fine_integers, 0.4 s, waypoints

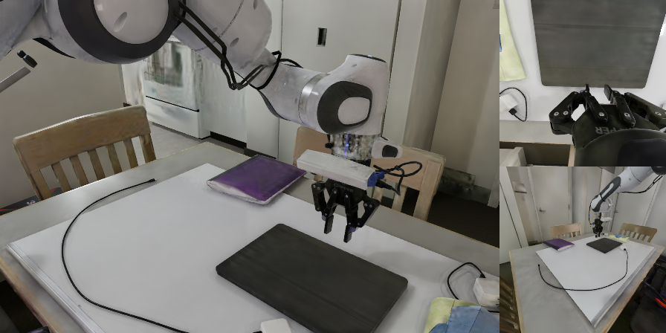R 705 -129 67, -11 0 -99, -5 100 1, 41. Camera 71 -466 535, 67 61 -42, 68 -74 0
70452,-12862,6687,740,-30259,-36,4073

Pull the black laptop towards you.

65123,-12063,7817,-5908,-31051,-1778,4709
